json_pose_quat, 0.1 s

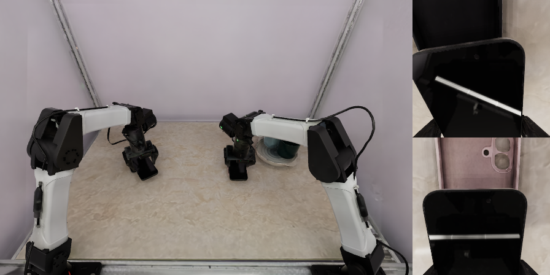R 386 -125 49, 21 -1 -98, -1 -100 0, 72. L 377 259 50, -3 -1 -100, 47 -88 -1, 74. Camera -173 1 653, 77 0 -64, 1 -100 1
{"right": {"position": [0.386, -0.125, 0.049], "rotation": [0.002, 0.994, -0.003, 0.106], "gripper": 0.072}, "left": {"position": [0.377, 0.259, 0.050], "rotation": [0.001, -0.970, -0.244, 0.017], "gripper": 0.074}}

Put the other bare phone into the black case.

{"right": {"position": [0.386, -0.125, 0.051], "rotation": [0.001, 0.994, -0.004, 0.109], "gripper": 0.060}, "left": {"position": [0.398, 0.279, 0.054], "rotation": [0.001, -0.975, -0.223, 0.010], "gripper": 0.060}}
